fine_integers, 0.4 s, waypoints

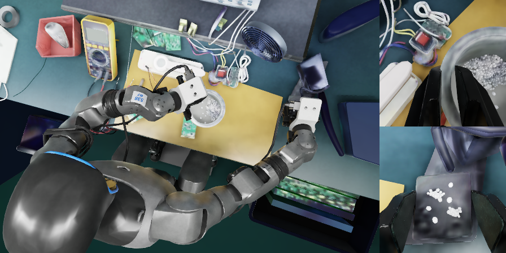R 291 -370 20, 69 8 -72, 13 -99 2, 54. L 252 -100 105, 40 -55 -73, -80 -60 2, 12. Camera 195 -161 865, -5 10 -99, 24 -96 -11
29057,-36953,2035,-28750,-1973,-11674,5443,25212,-10039,10521,23688,-11784,9150,1206

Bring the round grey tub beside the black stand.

28880,-37136,1944,-28886,-1925,-11584,4770,25744,-13143,8296,23300,-12126,9365,586
